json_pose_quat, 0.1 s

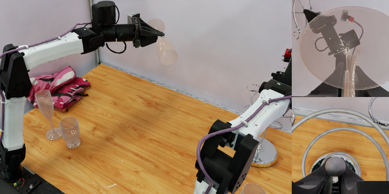R 587 -376 264, 89 13 -45, 15 -99 2, 6. L 486 18 420, 65 -76 -2, 2 -1 100, 10. Camera -237 -397 820, 66 43 -62, 55 -84 0
{"right": {"position": [0.587, -0.376, 0.264], "rotation": [0.030, -0.848, -0.071, -0.525], "gripper": 0.006}, "left": {"position": [0.486, 0.018, 0.420], "rotation": [0.658, 0.667, 0.253, 0.242], "gripper": 0.010}}

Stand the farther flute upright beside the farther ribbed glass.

{"right": {"position": [0.586, -0.364, 0.258], "rotation": [0.061, -0.846, -0.082, -0.524], "gripper": 0.000}, "left": {"position": [0.485, 0.018, 0.420], "rotation": [0.658, 0.667, 0.252, 0.241], "gripper": 0.000}}
